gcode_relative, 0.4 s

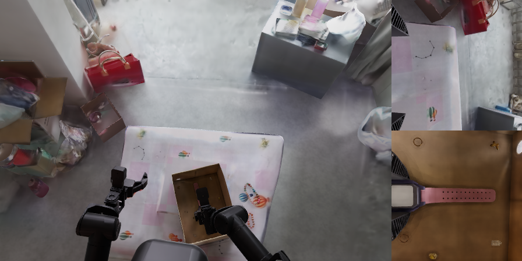R 355 -82 18, 30 11 -95, 34 -94 0, 42. L 469 227 204, 80 -12 -58, -14 -99 2, 94. Camera 78 -49 1401, 45 2 -89, 8 -100 1

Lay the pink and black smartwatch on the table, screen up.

T1 G91 G1 X-0.2 Y0.2 Z12.3 A0.0 B0.0 C0.0 S0.0
